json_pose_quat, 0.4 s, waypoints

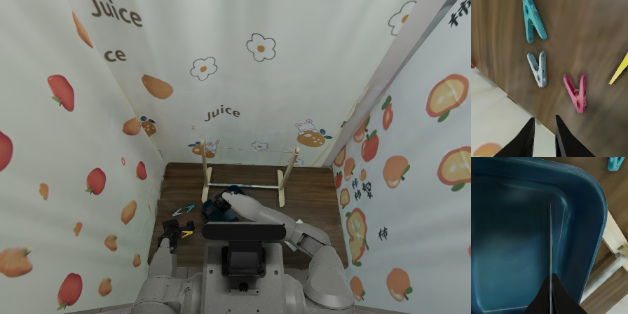R 420 117 98, 16 20 -97, 70 67 25, 2. L 317 336 93, 56 15 -82, -79 -22 -58, 18. Camera 45 13 1304, 47 2 -88, 2 -100 -1
{"right": {"position": [0.420, 0.117, 0.098], "rotation": [0.038, 0.390, 0.912, 0.123], "gripper": 0.002}, "left": {"position": [0.317, 0.336, 0.093], "rotation": [0.239, -0.758, 0.577, -0.186], "gripper": 0.018}}

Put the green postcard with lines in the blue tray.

{"right": {"position": [0.422, 0.115, 0.095], "rotation": [0.036, 0.396, 0.910, 0.119], "gripper": 0.042}, "left": {"position": [0.317, 0.336, 0.094], "gripper": 0.019}}
